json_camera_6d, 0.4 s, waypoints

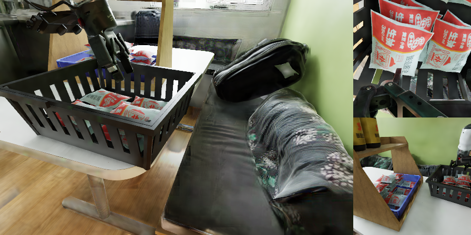R -132 -107 472, 35 84 41, 4 -45 89, 87. Camera 323, 4 -86 -51
{"arm": {"position": [-0.132, -0.107, 0.472], "rotation": [-0.936, 0.295, 0.190, 0.041, -0.446, 0.894], "gripper": 0.087}}

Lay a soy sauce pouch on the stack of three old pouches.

{"arm": {"position": [-0.129, -0.039, 0.444], "rotation": [-0.868, 0.261, 0.422, 0.279, -0.446, 0.850], "gripper": 0.088}}
